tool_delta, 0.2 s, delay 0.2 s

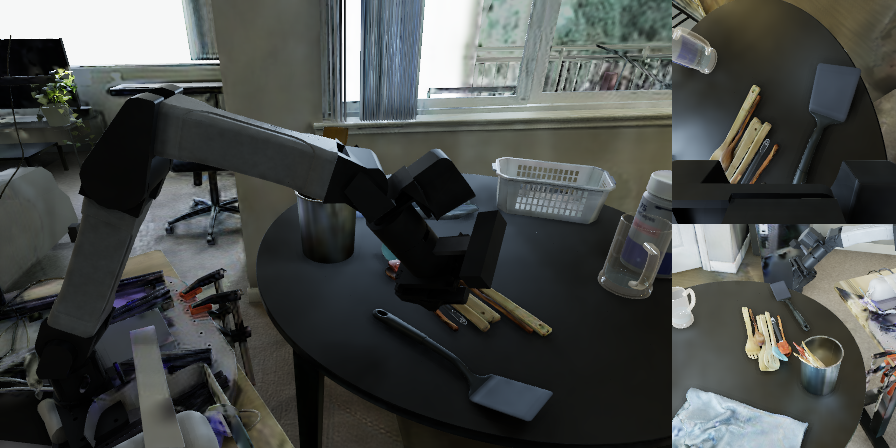R 143 368 488, 60 78 17, -40 48 -78, 38. Camera 498, 0 45 89, 100 1 0

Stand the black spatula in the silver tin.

R512528547484486523499
